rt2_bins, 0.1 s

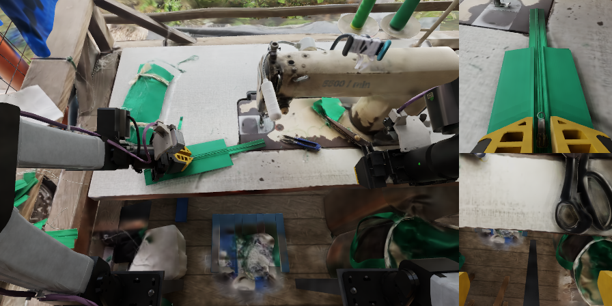R 214 -280 115, 26 2 -96, 9 -100 0, 92. L 298 150 30, 23 -84 -48, -96 -27 1, 8. Camera 24 43 566, 47 0 -88, -1 -100 0

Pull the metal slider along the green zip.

0 128 128 128 128 128 128 0 128 129 126 127 128 129 238
